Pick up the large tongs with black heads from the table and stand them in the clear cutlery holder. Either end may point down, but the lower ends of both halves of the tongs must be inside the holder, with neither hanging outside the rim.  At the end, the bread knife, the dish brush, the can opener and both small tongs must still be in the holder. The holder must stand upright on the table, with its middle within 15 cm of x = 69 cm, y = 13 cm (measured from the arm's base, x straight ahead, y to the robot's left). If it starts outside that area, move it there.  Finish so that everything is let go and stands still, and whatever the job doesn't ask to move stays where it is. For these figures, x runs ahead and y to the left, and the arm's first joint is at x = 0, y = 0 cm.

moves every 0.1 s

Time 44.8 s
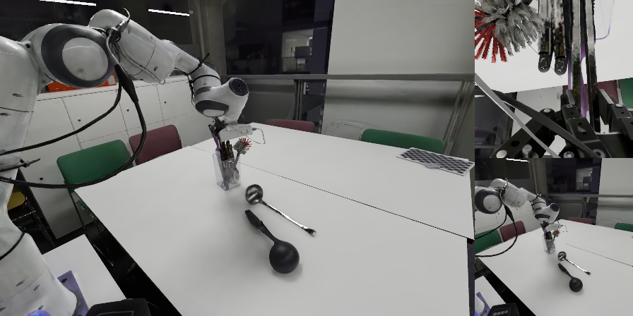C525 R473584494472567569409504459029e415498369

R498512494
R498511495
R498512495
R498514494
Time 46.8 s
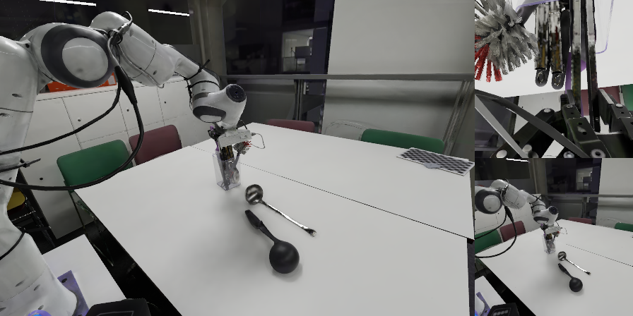C525 R472589492474567569408505460029e415498369

R501501501500500500540
R501501501500500500540
R501501501500500500540
R501500501500500500540
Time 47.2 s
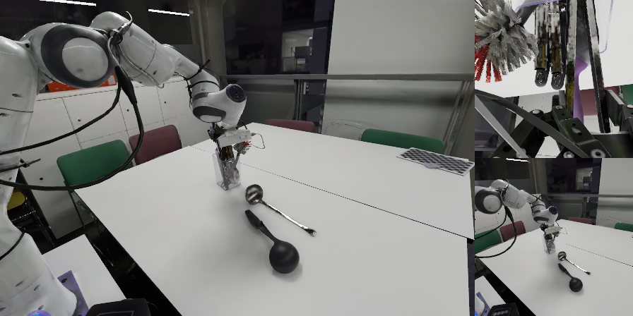C525 R472589492474567569408505460050e415498369

R501500501500500500537
R501500501500500500528
R501501501500500500520
R501500501500500500511
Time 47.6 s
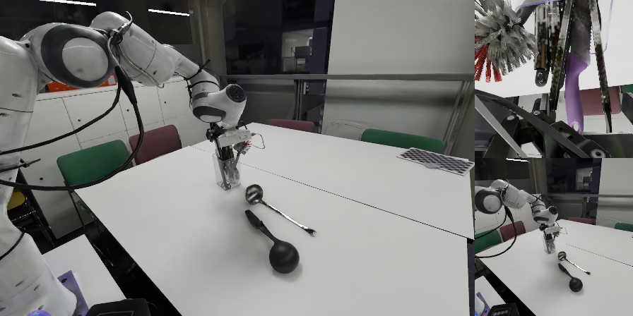C525 R472589492474567569408505460081e415498369

hold
hold
hold
hold
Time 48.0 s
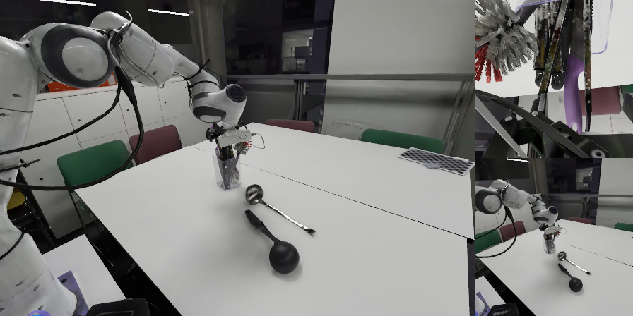C525 R472589492474567569408505460082e415498369

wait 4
R504491492
R507482484
R509473476
R508466469
R505464465
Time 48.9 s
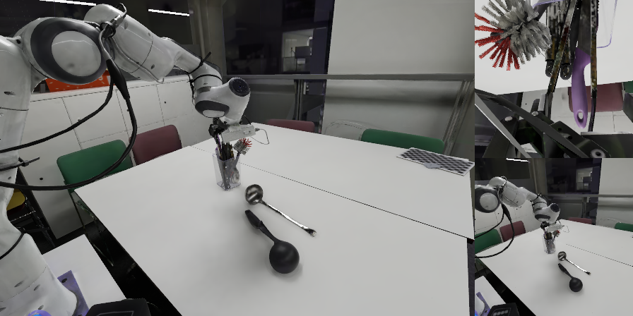C525 R477582488475566571408507461082e414496366

R502465463
R500468461498499502500
R498470461497499502500
R495480469497499502500
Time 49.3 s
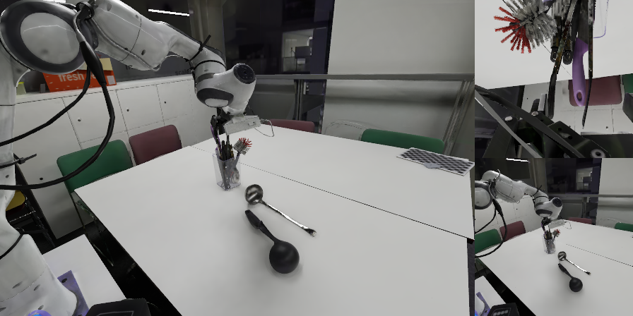C525 R481571481475565572408508461082e411491361

R492491477496499501500
R490500484496499501500
R489505488496499502500
R489505489496499502500
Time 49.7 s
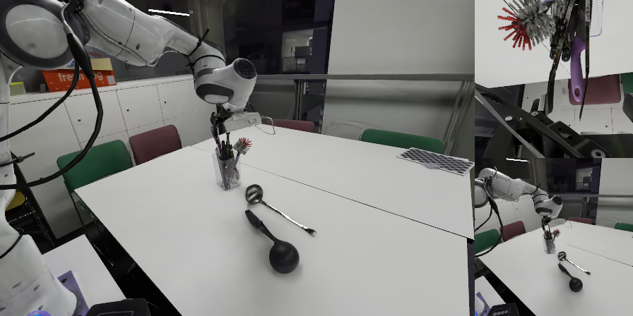C525 R481568478475565572408508461082e410490359

R490504490496499502500
R492502491497499501500
R495500493
R498499496
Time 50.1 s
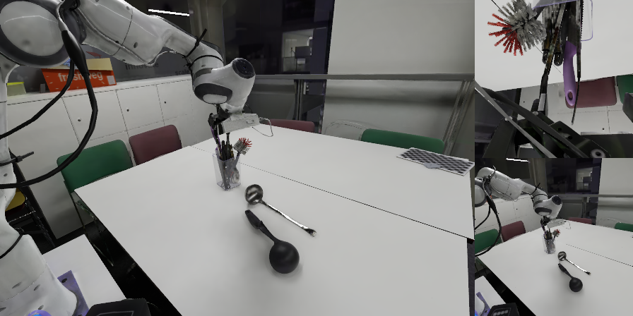C525 R479570476474567569408505460082e409489358

R500499498
hold
hold
hold
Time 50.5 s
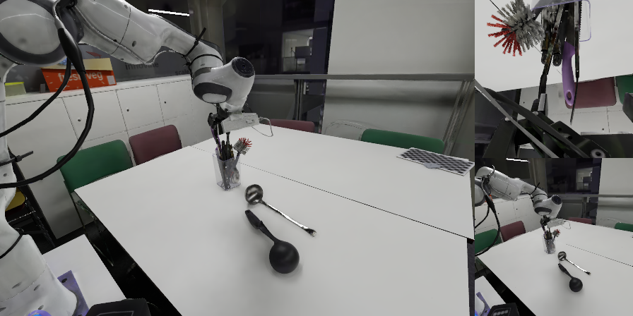C525 R478569476474567569408505460082e409488358

hold
hold
hold
hold
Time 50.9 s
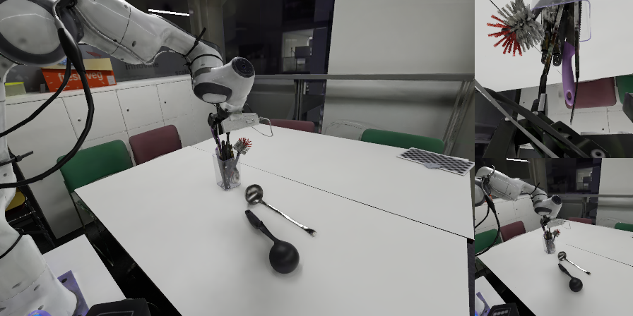C525 R478569476474567569408505460082e409488358

hold
hold
hold
hold
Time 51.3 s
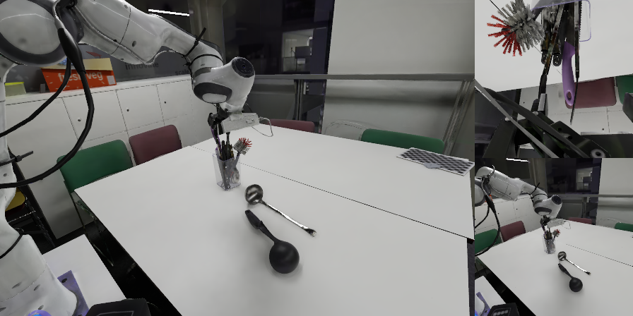C525 R478569476474567569408505460082e409488358

hold
hold
hold
hold
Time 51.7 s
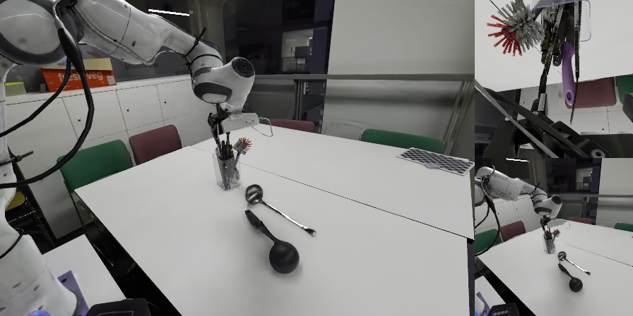C525 R478569476474567569408505460082e409488358

done
